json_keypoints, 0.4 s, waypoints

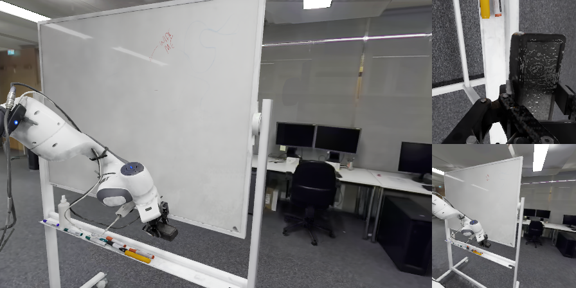R 520 -224 201, 48 0 -88, 88 -2 48, 50. Camera -180 -734 713, 91 38 -17, 39 -92 5
{"arm": {"points": [462.6, -223.4, 306.2, 489.6, -222.8, 184.1, 551.2, -224.4, 217.9]}}

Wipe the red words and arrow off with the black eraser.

{"arm": {"points": [423.3, -201.3, 432.4, 498.8, -201.9, 337.9, 520.1, -202.1, 359.8]}}
